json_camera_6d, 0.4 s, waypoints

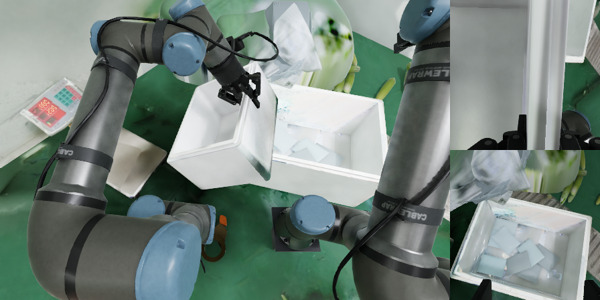R 439 -233 567, 0 2 100, 100 -1 0, 88. L 81 -132 718, 55 55 62, 82 -23 -52, 24. Camera 1204, 0 -49 -87
{"right": {"position": [0.439, -0.233, 0.567], "rotation": [-0.014, -1.000, 0.019, 1.000, -0.014, -0.004], "gripper": 0.088}, "left": {"position": [0.081, -0.132, 0.718], "rotation": [0.142, -0.800, 0.583, 0.821, -0.234, -0.521], "gripper": 0.024}}

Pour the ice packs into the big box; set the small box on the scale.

{"right": {"position": [0.439, -0.233, 0.567], "rotation": [-0.014, -1.000, 0.020, 1.000, -0.014, -0.004], "gripper": 0.088}, "left": {"position": [0.070, -0.130, 0.721], "rotation": [0.131, -0.803, 0.581, 0.837, -0.224, -0.499], "gripper": 0.000}}
